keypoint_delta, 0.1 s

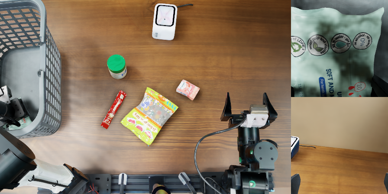R 297 704 219, 7 -1 100, 98 -17 -7, 101. L -460 859 192, -7 100 6, 88 3 47, 65. Camera 904, -1 95 30, 100 1 0

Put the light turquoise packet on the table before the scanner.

R500500500500500500500500500 L501460504493500500500499506
